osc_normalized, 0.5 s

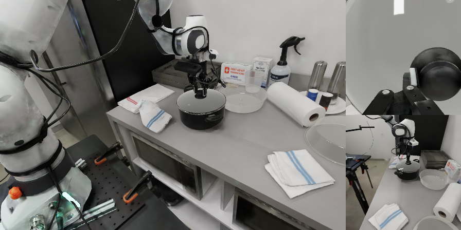R 678 87 153, 0 0 -100, -2 100 0, 46. Camera 48 -474 605, 51 65 -56, 72 -68 -13

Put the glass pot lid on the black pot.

[-0.009, -0.001, 0.006, 0.000, 0.008, 0.000, -0.70]
